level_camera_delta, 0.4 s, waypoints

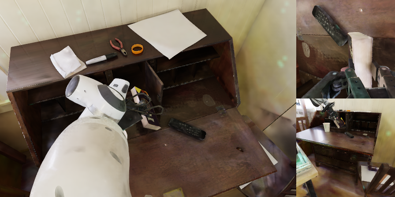R -20 696 378, 56 81 16, -78 58 -23, 31. Camera 837, 0 83 56, 100 0 0

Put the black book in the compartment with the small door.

R492516530497500503470
